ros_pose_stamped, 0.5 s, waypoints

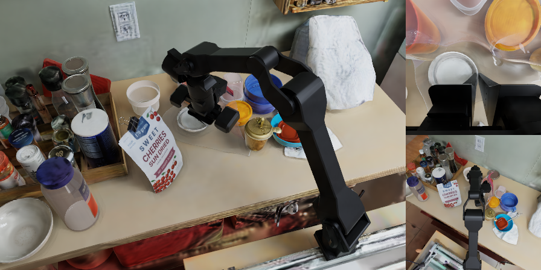R 393 180 28, 12 -16 -98, -77 -64 0, 2. Camera -194 347 712, 62 -16 -77, -25 -97 0
pose: {position: {x: 0.3930, y: 0.1805, z: 0.0282}, orientation: {x: 0.900, y: -0.424, z: 0.089, w: 0.044}}
gripper: {position: 0.0019}

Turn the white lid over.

pose: {position: {x: 0.3904, y: 0.1802, z: 0.0383}, orientation: {x: 0.900, y: -0.424, z: 0.088, w: 0.046}}
gripper: {position: 0.0000}
